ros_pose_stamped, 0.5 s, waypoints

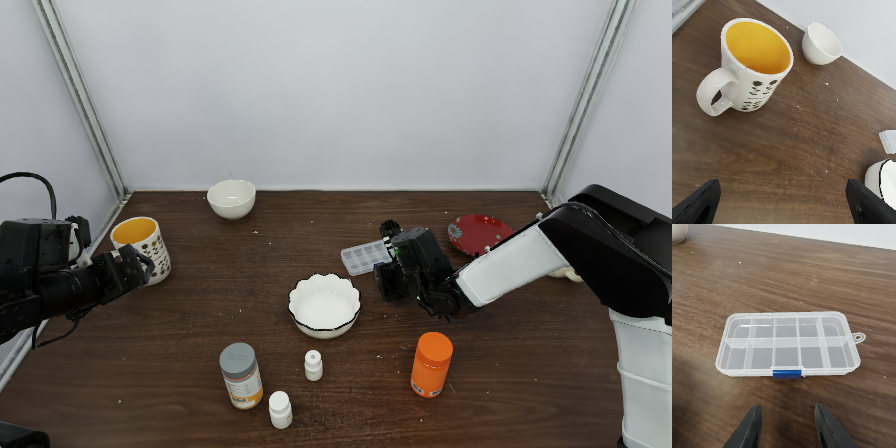R 407 -106 33, 77 29 -57, 35 -94 0, 37. L 285 347 144, 79 -13 -60, 18 -88 43, 89. Camera -193 -8 648, 78 1 -63, 1 -100 0
right_pose: {position: {x: 0.4072, y: -0.1064, z: 0.0325}, orientation: {x: -0.871, y: -0.159, z: -0.457, w: 0.085}}
right_gripper: {position: 0.0374}
left_pose: {position: {x: 0.2852, y: 0.3472, z: 0.1443}, orientation: {x: 0.876, y: 0.178, z: 0.418, w: 0.160}}
left_gripper: {position: 0.0888}

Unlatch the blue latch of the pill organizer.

right_pose: {position: {x: 0.4208, y: -0.1005, z: 0.0111}, orientation: {x: -0.871, y: -0.157, z: -0.458, w: 0.081}}
right_gripper: {position: 0.0373}
